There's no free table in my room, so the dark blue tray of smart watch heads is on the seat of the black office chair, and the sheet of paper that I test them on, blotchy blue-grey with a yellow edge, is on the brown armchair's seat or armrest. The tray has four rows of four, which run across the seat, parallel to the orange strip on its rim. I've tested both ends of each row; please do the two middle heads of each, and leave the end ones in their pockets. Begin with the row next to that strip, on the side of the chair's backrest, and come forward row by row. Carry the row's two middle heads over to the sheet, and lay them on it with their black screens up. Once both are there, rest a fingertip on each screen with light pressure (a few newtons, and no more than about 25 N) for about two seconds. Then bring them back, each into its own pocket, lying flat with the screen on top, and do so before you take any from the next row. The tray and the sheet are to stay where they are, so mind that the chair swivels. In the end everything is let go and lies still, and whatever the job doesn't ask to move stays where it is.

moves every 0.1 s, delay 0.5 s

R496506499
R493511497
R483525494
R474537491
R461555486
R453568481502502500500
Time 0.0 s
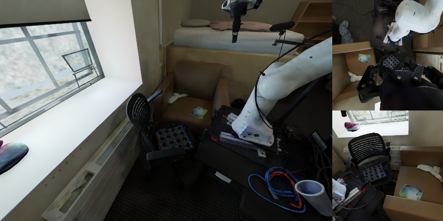C540 R591531436508595471456478413088e653481361

R448578478503502500500
R446583476503502500500
R445584476504502501500
R446584476504502501500
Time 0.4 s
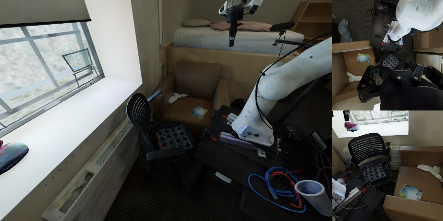C540 R587537435509595471457478413088e652481362

R446583477505503501500
R446583478505503500500
R446583479506503500500
R445584479506503500500
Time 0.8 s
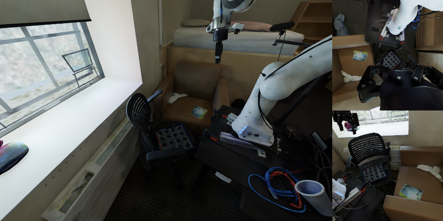C540 R572560430509596474457480412088e649479364

R445585480506503499500
R444586480506503499500
R444587481506503499500
R443588482506502499500
